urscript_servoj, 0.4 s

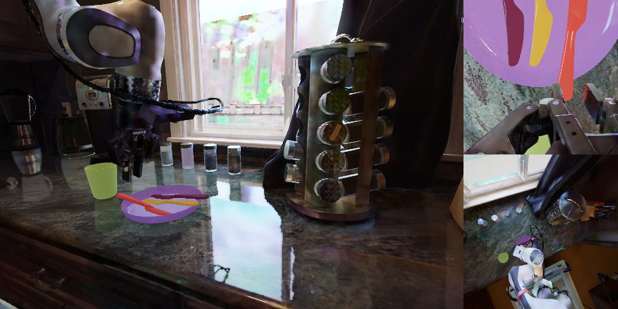R joints 15 -12 -14 -163 21 150 -107, 356 45 88, -1 23 -97, -100 1 1, 24. Camera -36 -393 252, 88 41 -23, 42 -91 -3
servoj([0.2705, -0.2038, -0.2430, -2.8383, 0.3735, 2.6235, -1.8677])
rq_move(182)

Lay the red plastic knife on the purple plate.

servoj([0.1663, -0.5008, -0.1768, -2.8269, 0.2060, 2.3589, -1.6931])
